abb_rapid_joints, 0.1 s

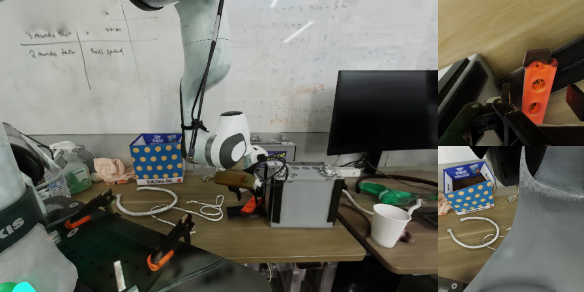R joints -4 54 -6 -121 2 190 -8, 556 -120 86, 23 -11 -97, 5 99 -11, 66. Camera -10 -283 492, 85 43 -31, 44 -90 -1
MoveAbsJ [-4.2,53.8,-5.9,-121.5,1.9,189.9,-7.8], vmax, fine, tool0;
g_MoveTo 66.4;

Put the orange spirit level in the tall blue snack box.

MoveAbsJ [-3.4,58.0,-6.0,-118.3,3.2,190.4,-6.3], vmax, fine, tool0;
g_MoveTo 67.1;
